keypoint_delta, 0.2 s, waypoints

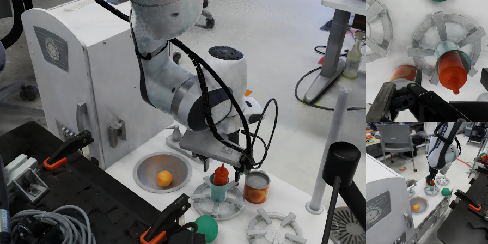R 96 713 732, 3 100 6, -89 1 45, 78. Camera 809, 0 60 80, 100 0 0

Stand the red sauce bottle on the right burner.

R500500500464500518536500482
